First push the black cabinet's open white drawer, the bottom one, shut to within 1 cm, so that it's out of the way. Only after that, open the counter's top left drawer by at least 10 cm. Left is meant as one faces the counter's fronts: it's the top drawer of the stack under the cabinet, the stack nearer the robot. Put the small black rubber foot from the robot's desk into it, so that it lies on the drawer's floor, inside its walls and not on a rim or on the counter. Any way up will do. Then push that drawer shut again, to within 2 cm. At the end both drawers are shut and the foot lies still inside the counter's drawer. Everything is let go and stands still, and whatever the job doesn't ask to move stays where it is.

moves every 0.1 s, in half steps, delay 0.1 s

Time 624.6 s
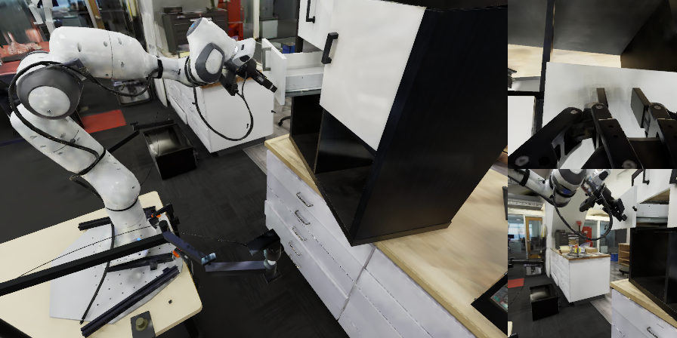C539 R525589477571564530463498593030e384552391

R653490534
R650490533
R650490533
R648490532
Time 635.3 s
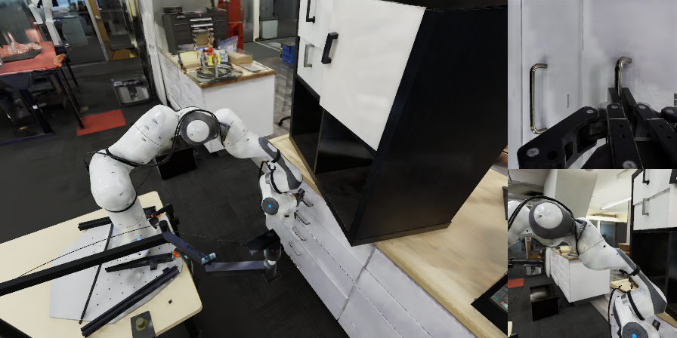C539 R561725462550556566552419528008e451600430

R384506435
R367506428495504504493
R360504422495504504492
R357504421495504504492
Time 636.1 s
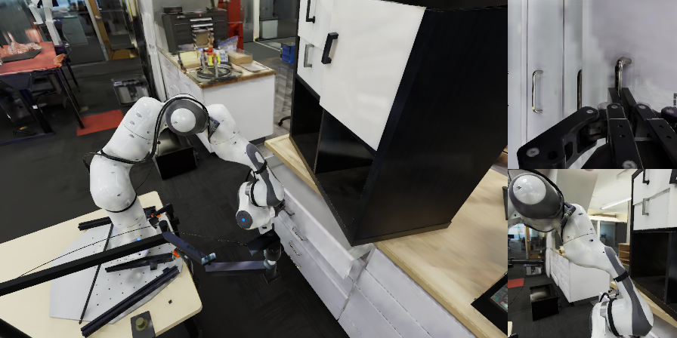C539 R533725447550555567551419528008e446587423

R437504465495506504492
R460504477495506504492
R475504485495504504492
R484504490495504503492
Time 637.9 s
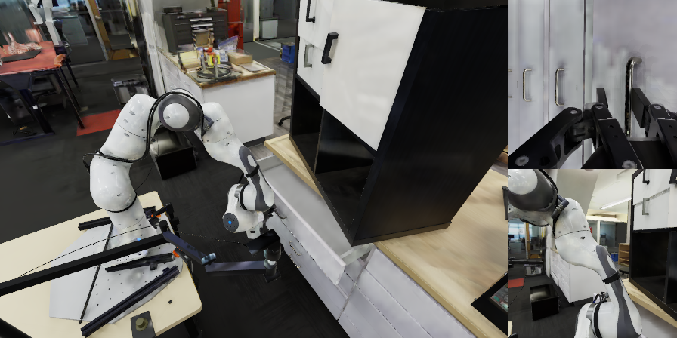C539 R525726442550558564553421530030e443583422

R504492503
R504494503
R490486489
R480476476
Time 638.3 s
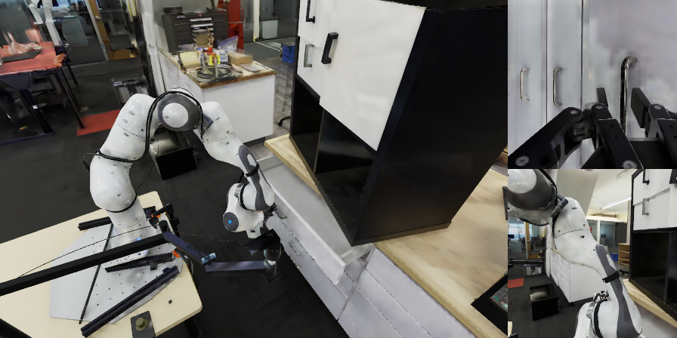C539 R525725442551558564553421529030e443582421

R464468457499496503500
R451460443497490504500
R444466438492478506500
R443474434488472508500
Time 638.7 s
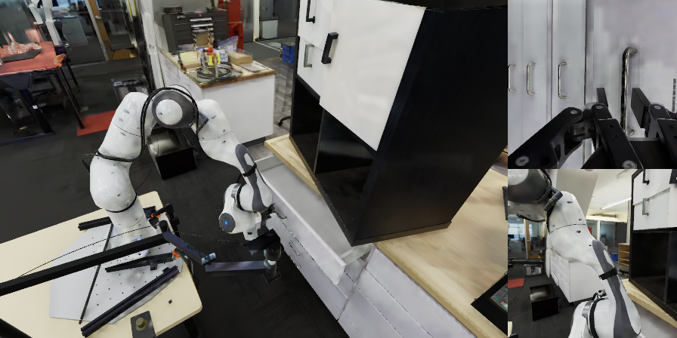C539 R520722435548560563553422533030e440579419

R437484426484462512500
R432492417478456515500
R428498408475452516500
R427500401473450517500
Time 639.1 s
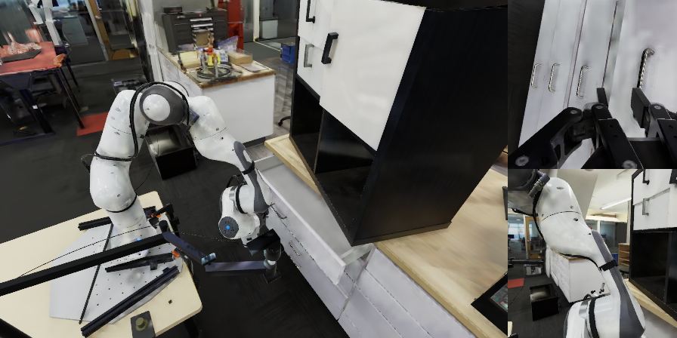C539 R511720423532570564549430552030e438575415

R427500400471450518500
R426502398471448518500
R426502398469448519500
R427502397469448519500
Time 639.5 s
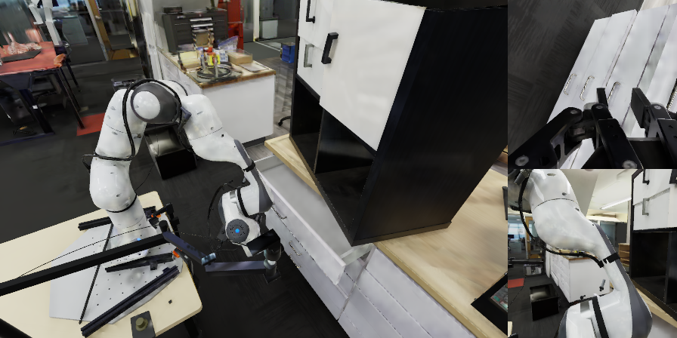C539 R500720407510581558538443573030e436572412

R427502397468448517500
R427502397466448518500
R423504397466448518500
R418504399466448518500
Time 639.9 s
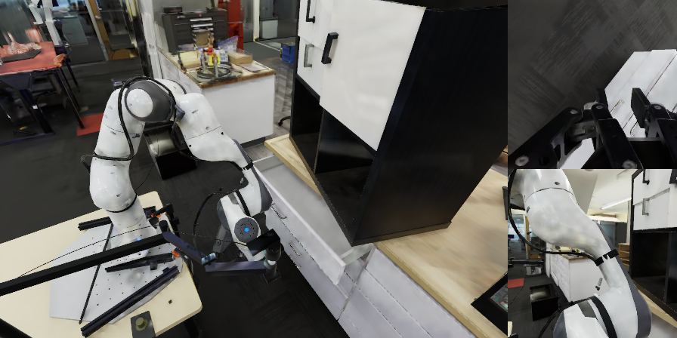C539 R489720392490589545521458588030e435571411

R409504401466446518500
R401502401466446518500
R394502402466444518500
R390500401468444517500
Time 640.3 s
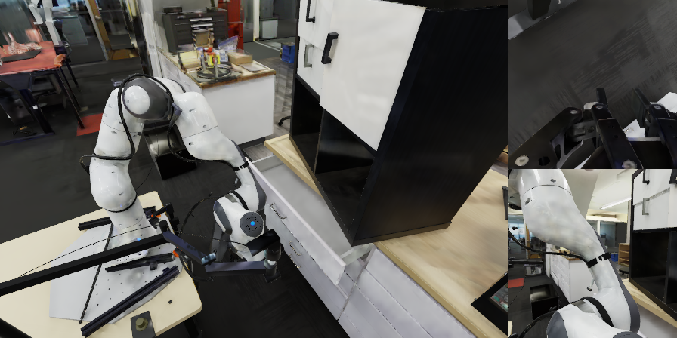C539 R476721378473593525502475597030e433570412

R386498403468444517500
R384496404470444516500
R389496409472446515500
R394496415474448515500
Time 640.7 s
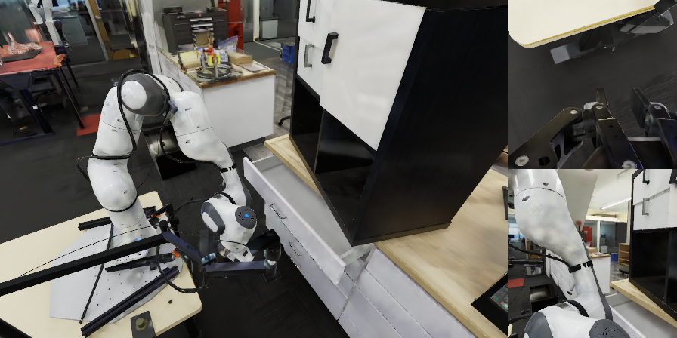C539 R457722362461592498475492597030e431569415

R393498418477456513500
R388500417481460511500
R394504424486470509500
R400506428492478506500
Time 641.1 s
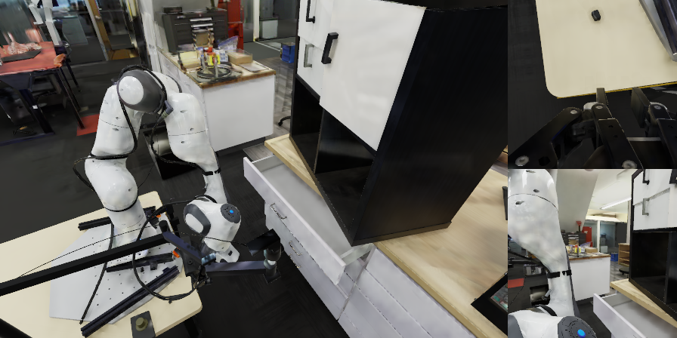C539 R443722353459590483461499592030e429568417

R421506440495486504500
R440506448497490504500
R465502459497492504500
R485500467499494503500
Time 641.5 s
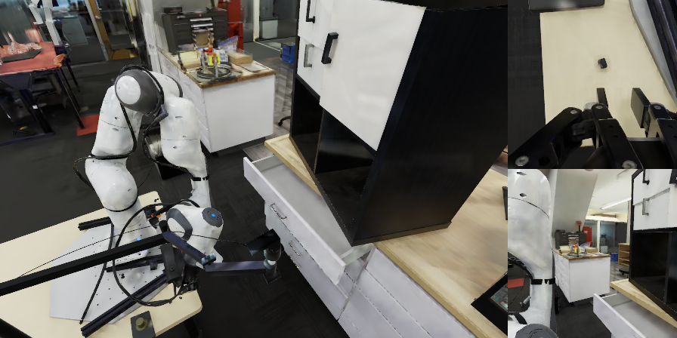C539 R432724348459589480458500591030e429568416

R496498473499494503500
R502498475499494503500
R502498475500494504500
R502498475500494504500
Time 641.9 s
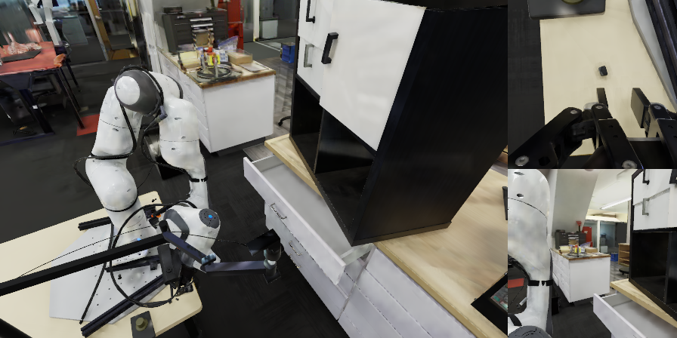C539 R431724348459589480457500590030e430568415

R502498477
R505498482
R506500489
R504500494
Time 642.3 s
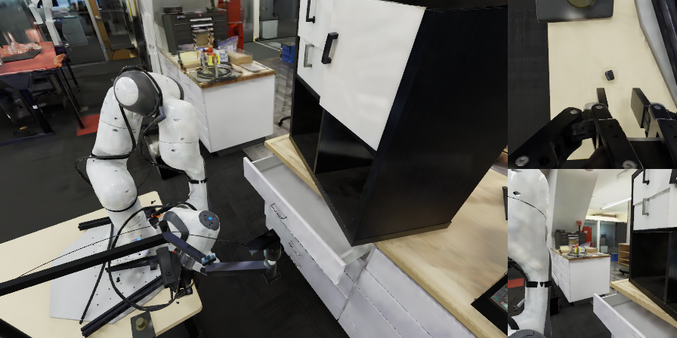C539 R432723345459589480456500590030e430568414

hold
hold
R498502505
R498502505
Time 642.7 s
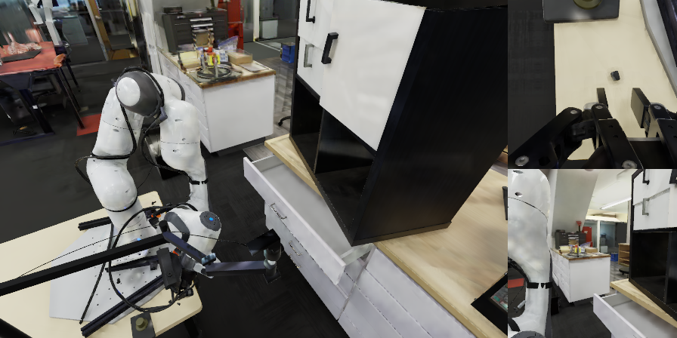C539 R432723345458588479455500589030e431569414

R498500505
R500500504
hold
hold
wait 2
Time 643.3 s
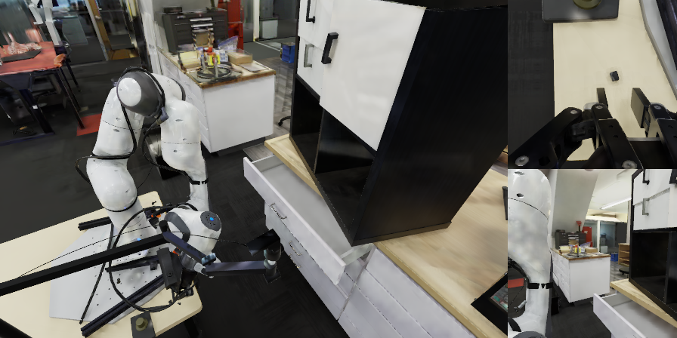C539 R432724345458588479455500589030e431569414

R485506496
R473512489
R473512489
R466516485
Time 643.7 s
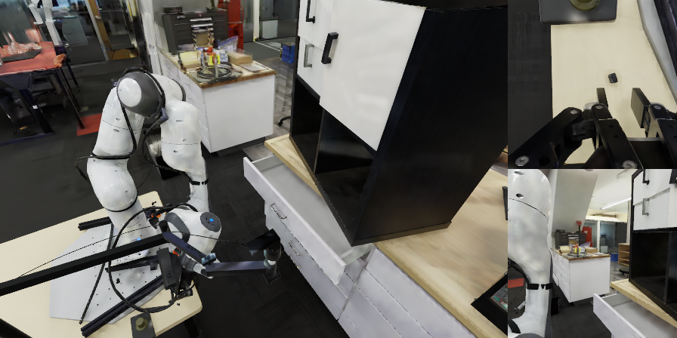C539 R430724345456588480456499590030e432569413

R469518481
R469520481498496496500
R474516483498496496500
R481516487498496496500
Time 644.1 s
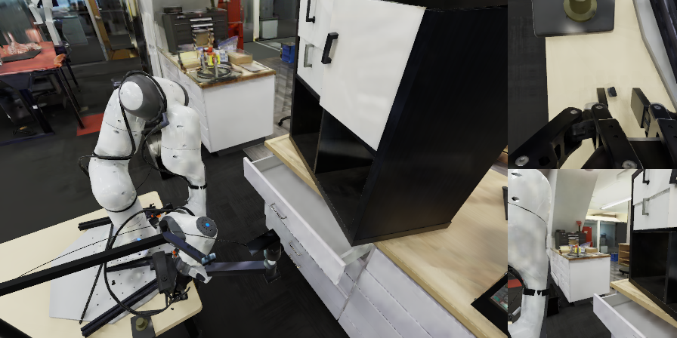C539 R426727343456587481457498590030e434571411

R486518489497494495500
R489520490497494495500
R489516492498496496500
R491514491
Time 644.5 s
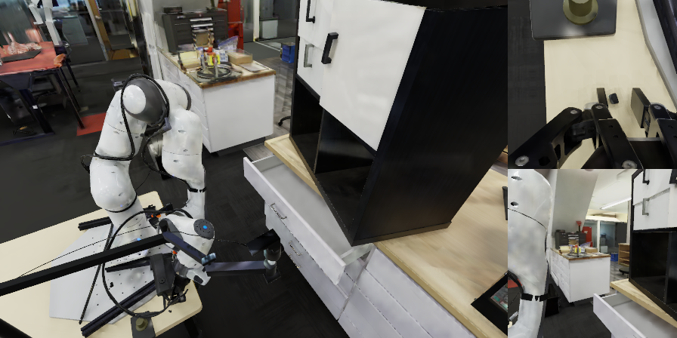C539 R425729343456588480457499590030e436572409

R494512492
R498512490497496495500
R499512489497496495500
R499510489497496495500
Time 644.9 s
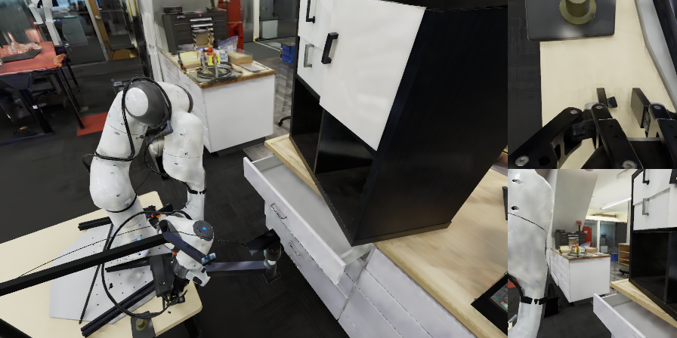C539 R424730343456587480456498590030e437573408

R499506489
R500504491
R500504491
R500504491
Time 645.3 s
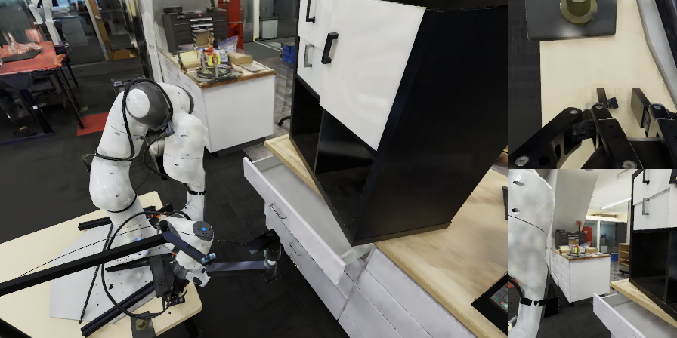C539 R424730342457588480456499590030e438574408

R497502493
R496502495
R496500500
hold
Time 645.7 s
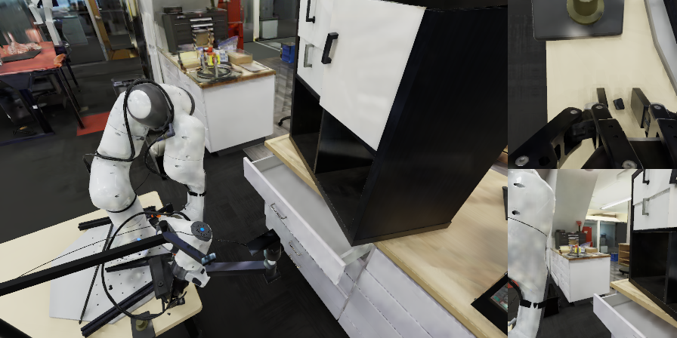C539 R424731341458588479455500589030e438574408

hold
hold
hold
hold
R501498502500500500470
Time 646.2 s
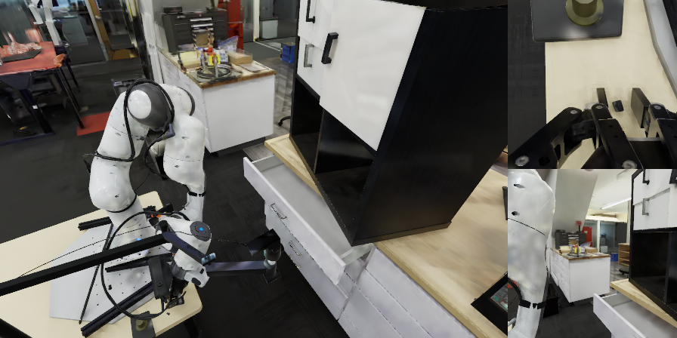C539 R424731341458588478455500589028e439574408

R501498502500500500470
R501498502500500500474
R501498502500500500484
R501498502500500500491
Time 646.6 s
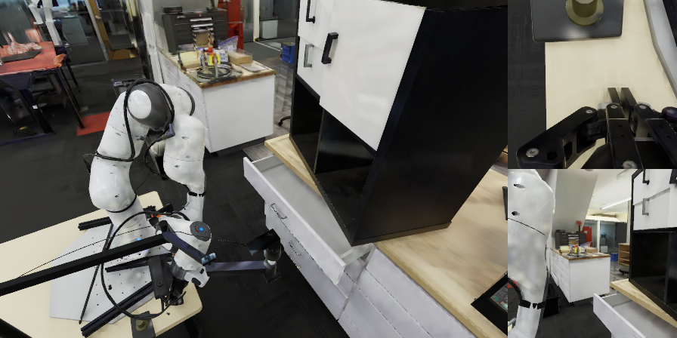C539 R424731341458588478455500589009e439574408

R501498502500500500491
R501498502500500500491
hold
hold
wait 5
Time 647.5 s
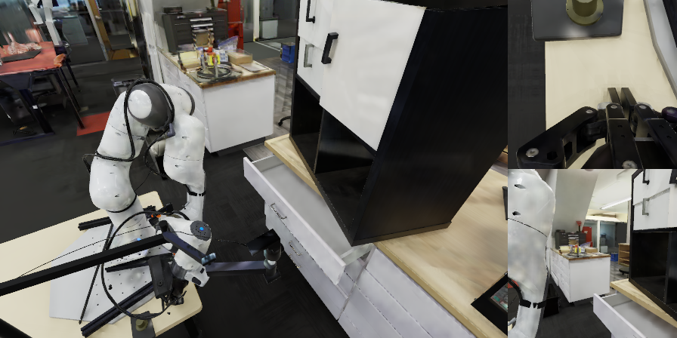C539 R424731341458588478455500589009e438574408

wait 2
R513486509
R525472515
R546458532504502498491
R564452547
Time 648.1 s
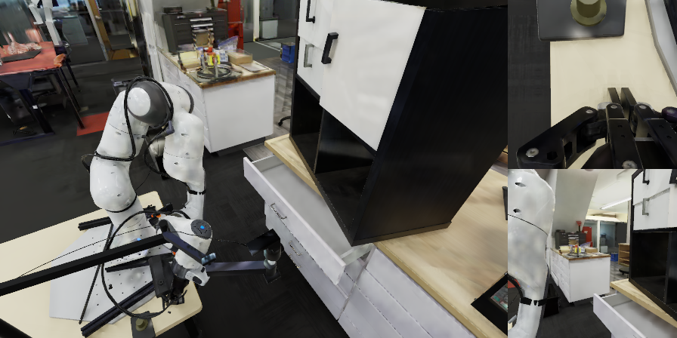C539 R427727342458588478454501589009e434571412

R593462571506502495491
R615472585507500490491
R635480596507500488491
R644482600507500488491
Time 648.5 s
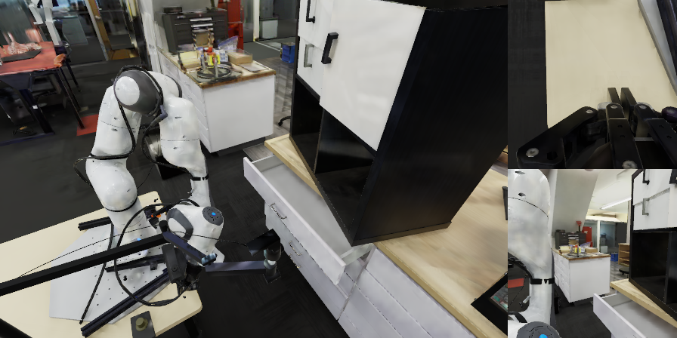C539 R441723353463591480454501589009e428567415

R649482607509502487491
R650482613509502487491
R643476621507502488491
R635472629507502488491
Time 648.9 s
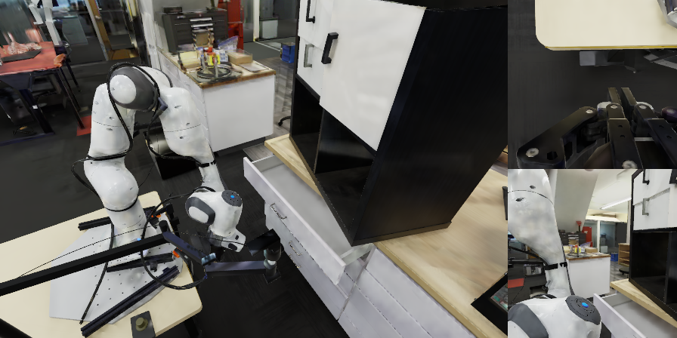C539 R462721370471594484453500588009e423564416

R624466638507502488491
R615462647507502488491
R601454654508502489492
R589450657508502489492
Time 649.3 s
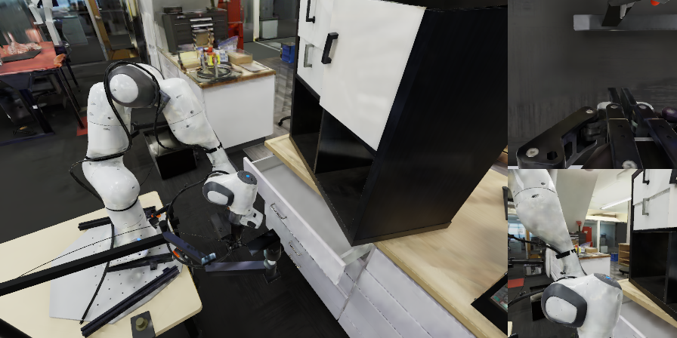C539 R480716391480597488452501588009e420563418

R579444660508502489492
R572440663508502489492
R567438663507502490492
R567438663507502490492
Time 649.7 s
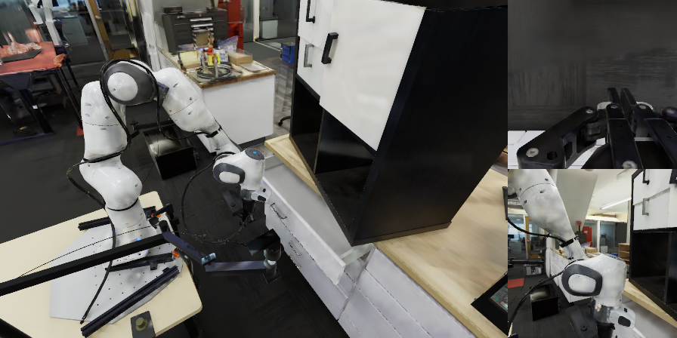C539 R492707415487599493452500588009e415561419

R567440661505502491492
R567442661505502491492
R568444660505502491492
R571446661505502491492
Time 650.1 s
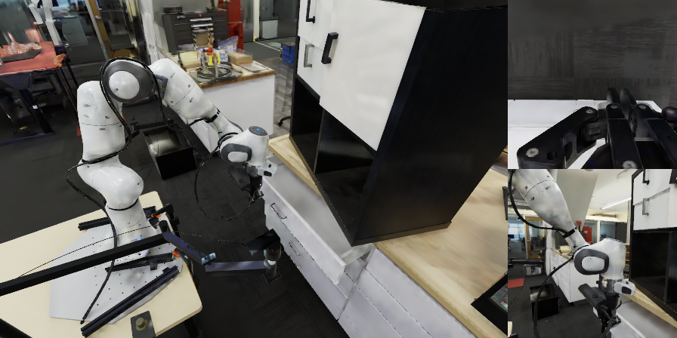C539 R502697440495600498451499587009e413561422

R580458657501502493492
R590470654497502495492
R607494649
R621512644494502501492
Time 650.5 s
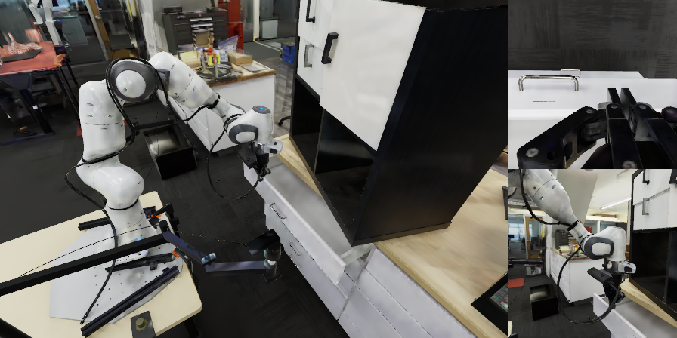C539 R514685466501600504451497587009e415565429

R622542628491502504492
R619564612491502504492
R601598588490502507492
R583620569492502506492
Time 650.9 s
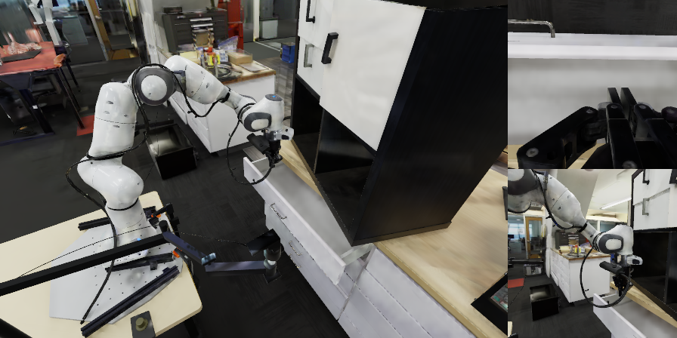C539 R527686480503600503451499587009e423574438

R558652548493502508492
R539676532494502507492
R525676519494502507492
R519670513
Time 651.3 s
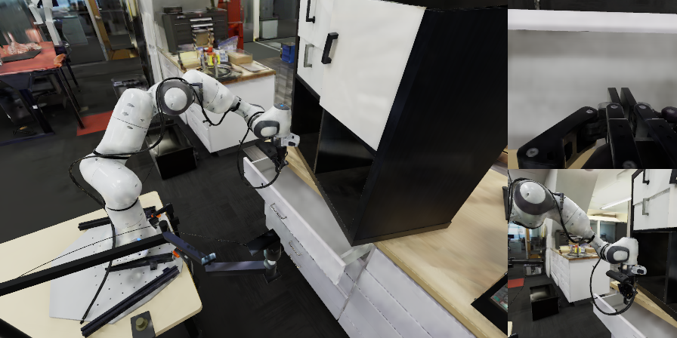C539 R533704485501600501451500587008e431586445

R514644511
R512622512
R510600513
R508588512
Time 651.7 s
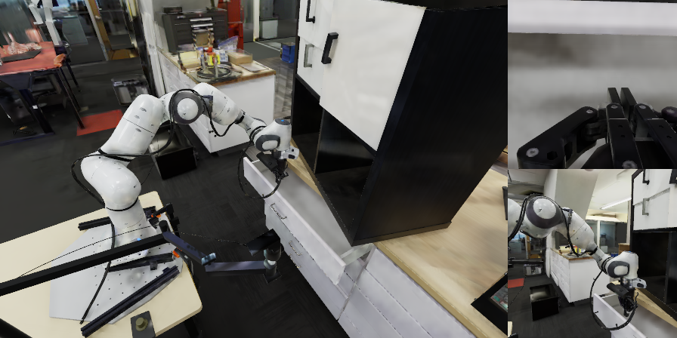C539 R534719485500600499452501588008e436595448

R507582510
R506582508
R503570507
R503560507
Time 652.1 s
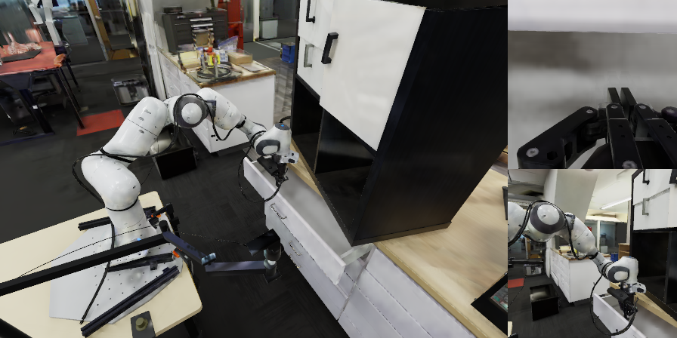C539 R534725485500600499452501588008e438599449

R502550508
R502544508
R501542506
R499544507
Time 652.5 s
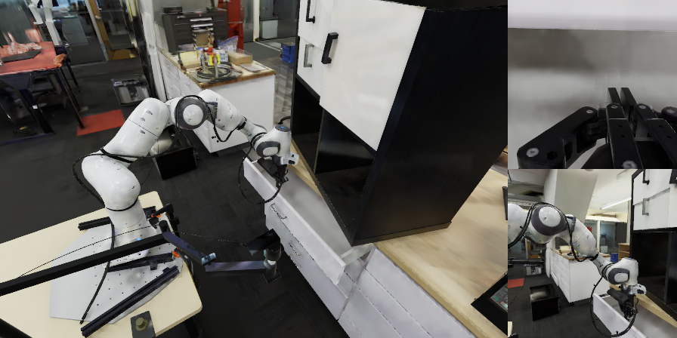C539 R535726486500600499452501587008e439601449

R500540504
R502530504
R504516503
R504502503
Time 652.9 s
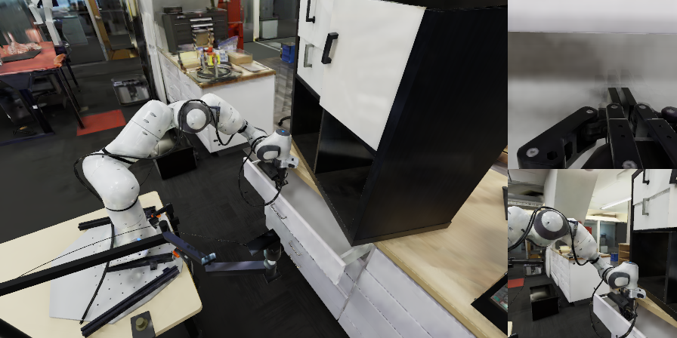C539 R534732486499600500452500587008e441604449

R501494502
R498490501
R495492498
R494494496
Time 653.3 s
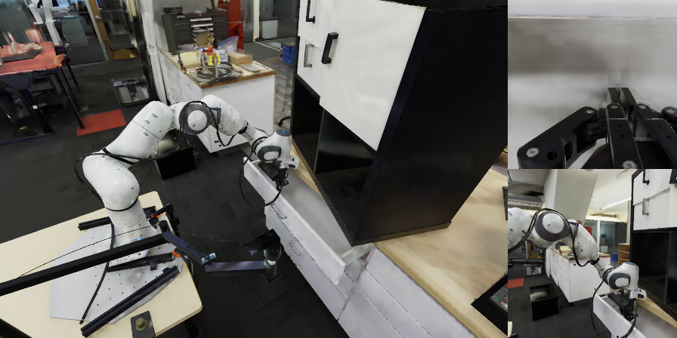C539 R535731487500600500452500588008e441605449

R494494496
R494494496
R494494496
R494496496
R494496496
R493496494
R493496494
R493498494
R494498496
R495500498
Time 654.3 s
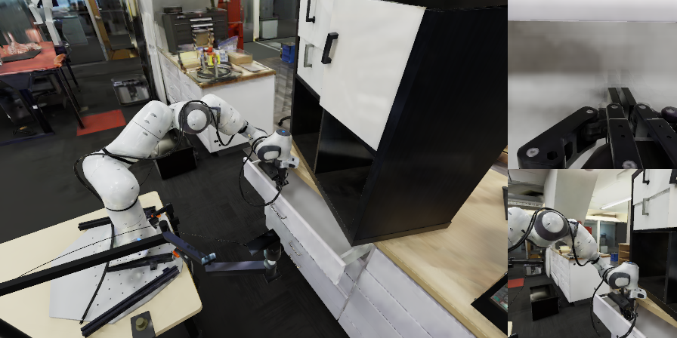C539 R535731486500600500452500588008e441604449

hold
hold
hold
hold
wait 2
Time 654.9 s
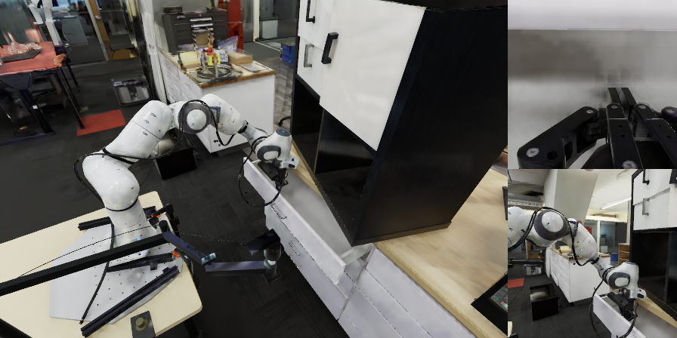C539 R535731486499600500452500588008e441604449

hold
hold
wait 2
R502500499500500500522
R502500499500500500522
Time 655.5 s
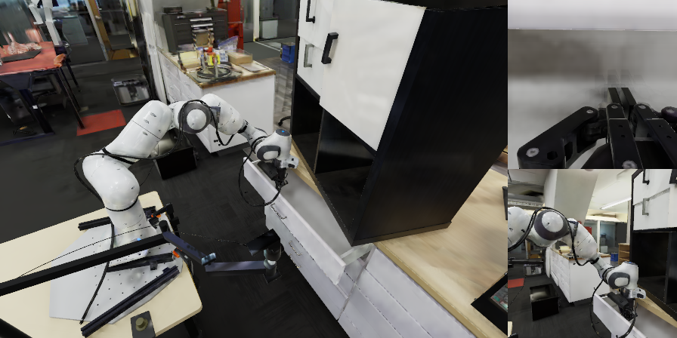C539 R534731487499600500452500588009e441604449

R502500499500500500521
R502500499500500500511
hold
hold
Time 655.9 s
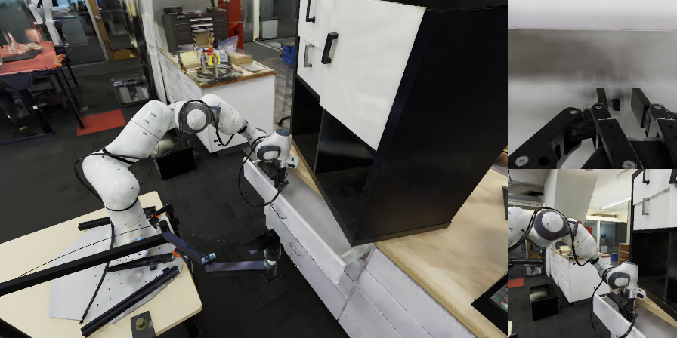C539 R534731487499600500452500588031e440603449

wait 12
R500480500
R500460500
R497418499
R496384495
R490352493
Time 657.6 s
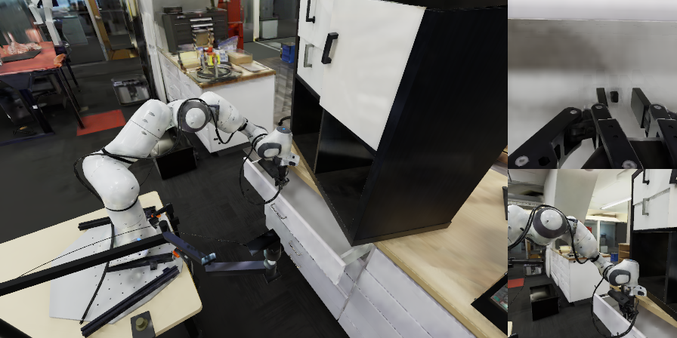C539 R536723487499600500451499587031e439599447

R485334492
R469346486502504499500
R457366483
R430404469507504497500
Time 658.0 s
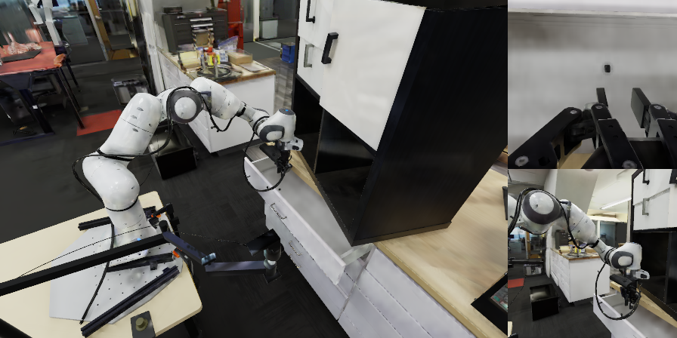C539 R535697486500600502451498587031e433585441

R412434457512504497500
R380466441522504494500
R360484428529504491500
R349500427534504488500
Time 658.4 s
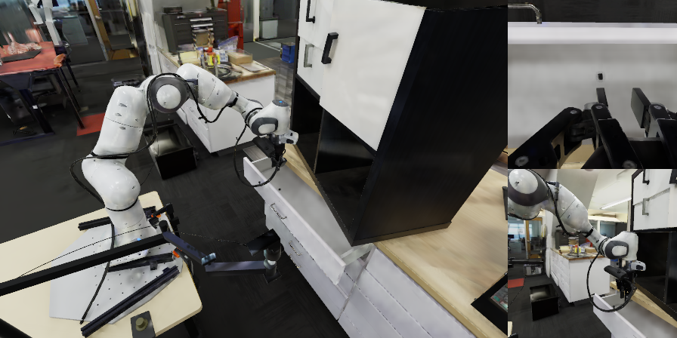C539 R523692479501599510453491588031e424572433

R346506431537504489500
R369522442534504488500
R397538451532504489500
R437568463527504487500
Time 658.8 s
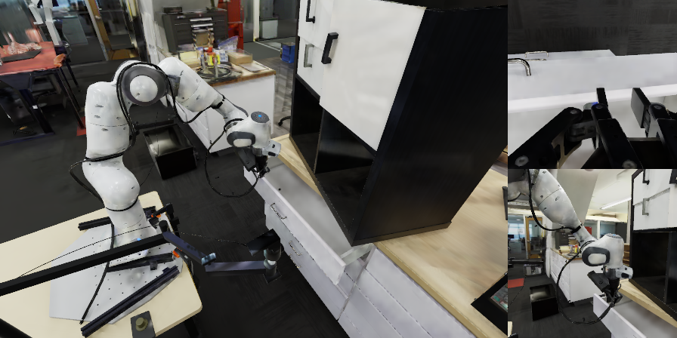C539 R505695472503597525454479586031e417564425

R470596474523506487500
R497608484516506488500
R515616489513506490500
R536600496507504490500
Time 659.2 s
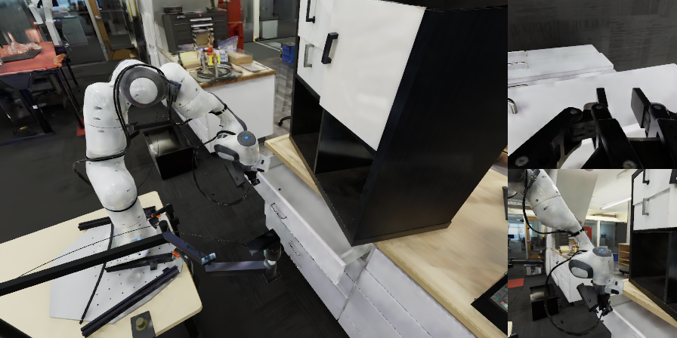C539 R499707471506592538454469583031e419564424

R554580506503504492500
R572552517501506493500
R580532524500506491500
R575520524498506492500
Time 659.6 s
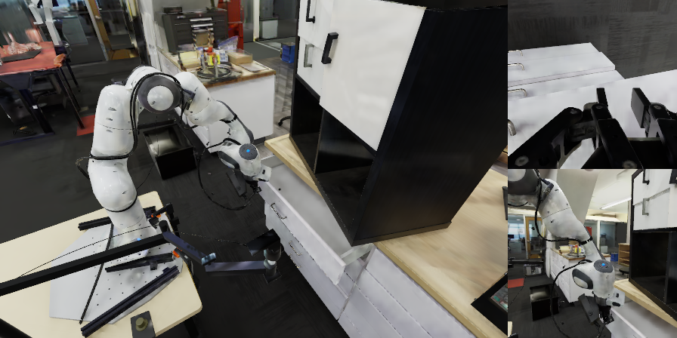C539 R504715472506591540453467582031e427570427

R567518520499506494500
R558518515498506496500
R552518513497506499500
R552520511496506500500
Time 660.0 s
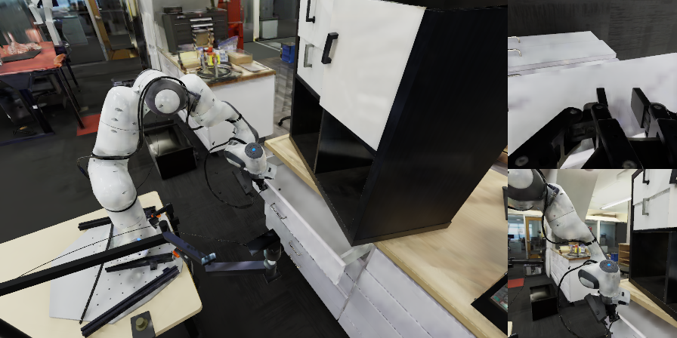C539 R510715476509591541452468582031e429573428

R551520509496506500500
R551520509497506499500
R560518514498506496500
R581518526504508489500
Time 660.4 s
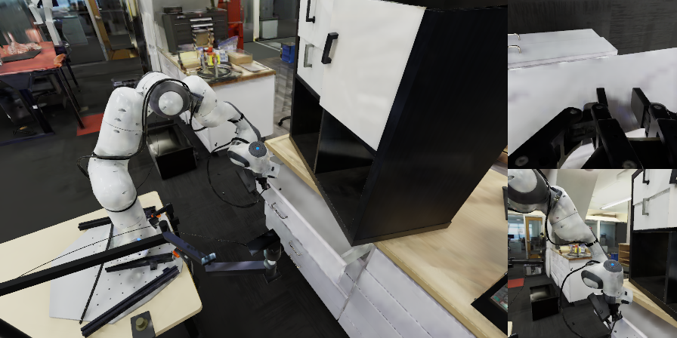C539 R513715478509591540453468582031e432575430

R598518536507512481500
R616520545510514475500
R630522552514516469500
R637524557514516465500
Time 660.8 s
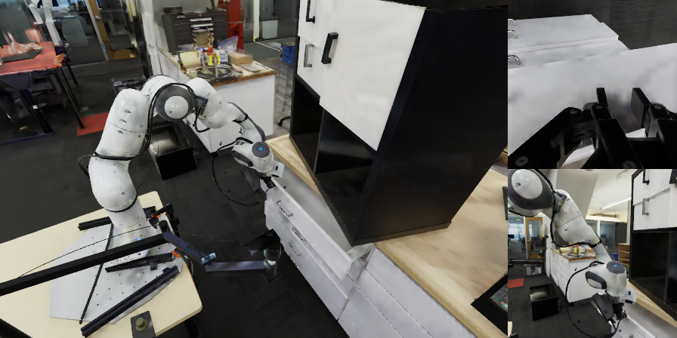C539 R523715483516588544453467582031e436579430

R639526556514518465500
R636528555514518465500
R632528551513518467500
R614528541509516472500
